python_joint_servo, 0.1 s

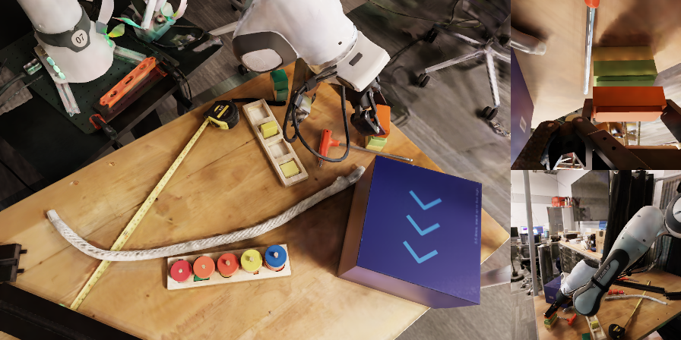R joints -3 34 22 -116 -12 185 -7, 696 258 72, 52 32 -79, -51 86 2, 63. Camera 765 -190 602, -30 34 -89, 75 66 0
arm.servo_j([-0.058, 0.602, 0.381, -2.020, -0.213, 3.231, -0.129])
arm.gripper.move(0.063)

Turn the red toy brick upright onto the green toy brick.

arm.servo_j([-0.063, 0.624, 0.386, -2.013, -0.231, 3.274, -0.152])
arm.gripper.move(0.023)
